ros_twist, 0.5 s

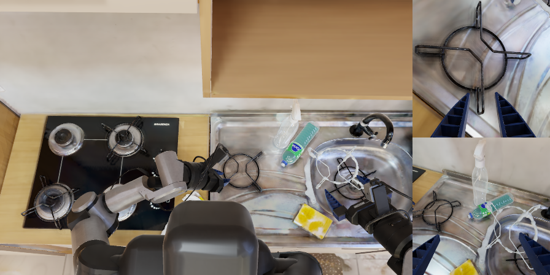R 246 -410 274, 75 33 -57, 40 -92 0, 102. L 325 -75 69, 19 -59 -79, -73 -62 29, 33. Camera 23 -27 1203, 37 1 -93, 1 -100 -1

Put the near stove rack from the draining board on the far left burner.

right_twist: {linear: {x: 0.000, y: 0.000, z: 0.000}, angular: {x: 0.00, y: 0.00, z: 0.00}}
right_gripper: {position: 0.102}
left_twist: {linear: {x: 0.005, y: -0.013, z: -0.018}, angular: {x: 0.00, y: 0.01, z: -0.01}}
left_gripper: {position: 0.024}
